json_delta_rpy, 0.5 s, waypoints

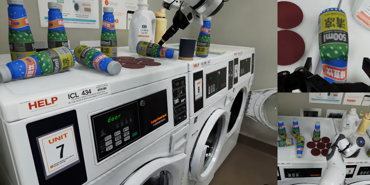R 728 -350 79, 66 1 -75, 28 -93 24, 85. Camera 202 432 145, 61 -72 -33, -75 -66 5

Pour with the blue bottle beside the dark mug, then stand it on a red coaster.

{"arm": {"position": {"x": 4.5, "y": -4.1, "z": 3.3}, "rotation": {"roll": -0.2, "pitch": -1.2, "yaw": 1.0}, "grip": 0.99}}
